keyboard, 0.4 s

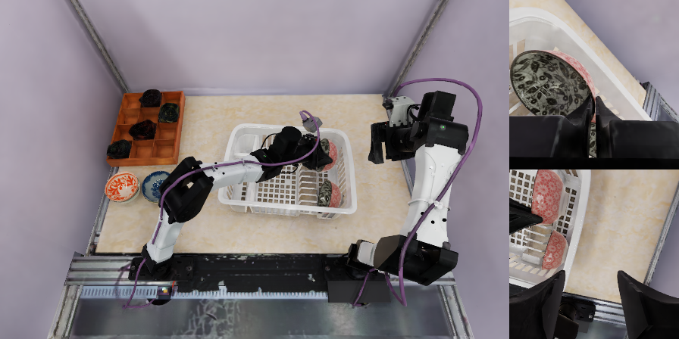R 337 670 418, -14 82 56, 98 5 19, 66. L 217 775 467, 90 26 35, 43 -58 -69, 4. Camera 947, -2 87 48, 100 3 0

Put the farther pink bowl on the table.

L> a53 r32 s18 i6 j10 x4
